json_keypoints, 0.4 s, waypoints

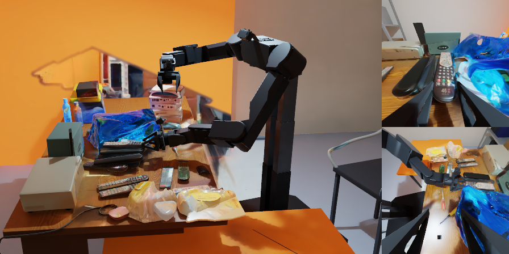R 398 -172 269, 19 74 -65, 97 -25 -1, 62. L 564 -29 81, 93 -32 -16, -33 -94 -1, 47. Camera 1008 1740 816, -33 -88 -34, -94 35 0
{"right": {"points": [375.3, -260.9, 346.7, 357.9, -161.9, 269.3, 437.6, -182.5, 268.8]}, "left": {"points": [452.3, 10.2, 100.7, 553.1, -60.4, 80.8, 575.3, 3.2, 81.4]}}

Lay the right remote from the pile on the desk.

{"right": {"points": [375.3, -260.8, 346.7, 357.2, -161.7, 269.3, 438.3, -182.6, 268.8]}, "left": {"points": [449.5, 23.7, 119.9, 556.4, -32.3, 100.9, 569.5, 11.0, 100.9]}}
